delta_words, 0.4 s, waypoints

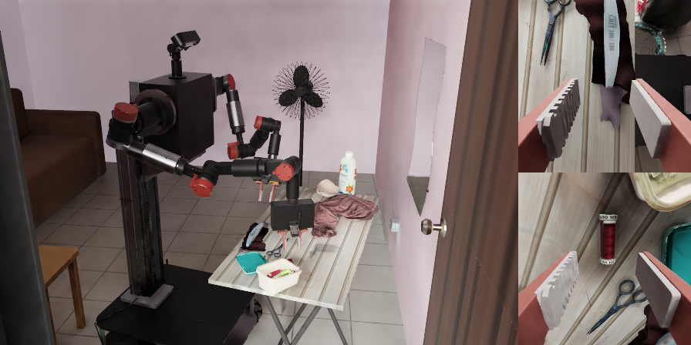R 111 807 1488, 1 100 0, -99 1 -17, 43. L 26 758 1776, -16 87 -46, -95 -1 31, 36. Camera 888, 0 34 94, 100 0 0

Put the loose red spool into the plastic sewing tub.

R left 3 down 62 near 3 tipaway 0 close 1 L tipaway 0 open 1
